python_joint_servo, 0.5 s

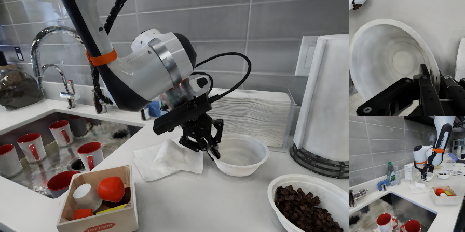R joints -14 20 -6 -134 -68 154 27, 489 -227 40, 8 -51 -86, -24 83 -51, 8. Camera 63 -337 358, 80 43 -42, 45 -89 -5
arm.servo_j([-0.246, 0.343, -0.107, -2.340, -1.189, 2.680, 0.466])
arm.gripper.move(0.008)

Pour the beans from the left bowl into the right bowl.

arm.servo_j([-0.244, 0.353, -0.110, -2.332, -1.200, 2.690, 0.474])
arm.gripper.move(0.007)
